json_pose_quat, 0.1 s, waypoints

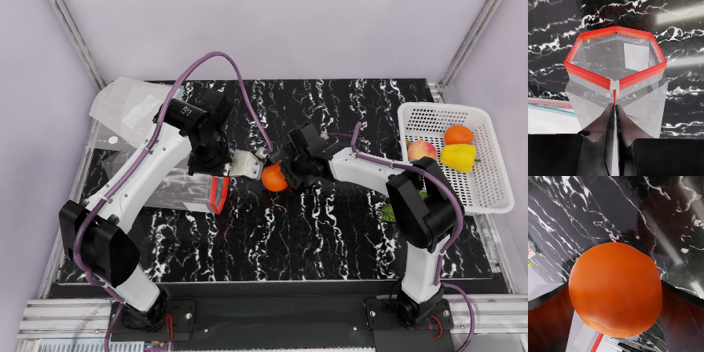R 359 3 58, 41 38 -83, -61 -56 -56, 76. L 290 167 201, 14 -19 -97, -96 21 -18, 2. Camera -166 45 941, 51 -1 -86, -1 -100 0
{"right": {"position": [0.359, 0.003, 0.058], "rotation": [0.267, -0.876, 0.384, -0.118], "gripper": 0.076}, "left": {"position": [0.290, 0.167, 0.201], "rotation": [0.003, 0.618, -0.777, 0.119], "gripper": 0.002}}

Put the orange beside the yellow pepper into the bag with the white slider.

{"right": {"position": [0.319, 0.023, 0.088], "rotation": [0.469, -0.823, 0.261, -0.188], "gripper": 0.052}, "left": {"rotation": [0.001, 0.618, -0.777, 0.119], "gripper": 0.000}}
